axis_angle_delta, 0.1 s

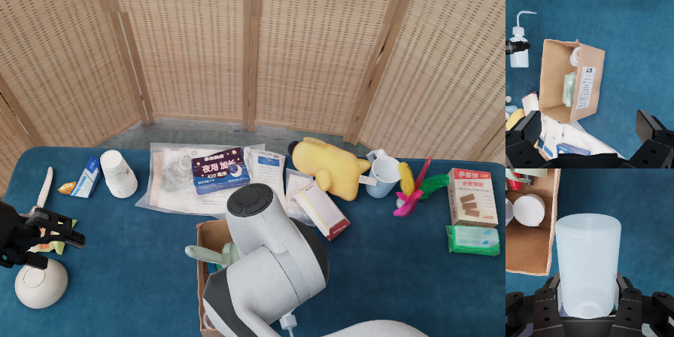R 303 -36 223, -18 -22 -96, 32 -94 15, 43. L 307 339 396, 0 -56 -83, -27 80 -54, 85. Camera 77 20 1126, 50 2 -87, 8 -100 2

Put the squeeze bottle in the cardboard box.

right position: 2.3 3.7 -0.1; rotation: -0.70 -0.12 -0.71 3.0; gripper: 0.3
left position: 0.0 0.0 0.0; gripper: 8.5
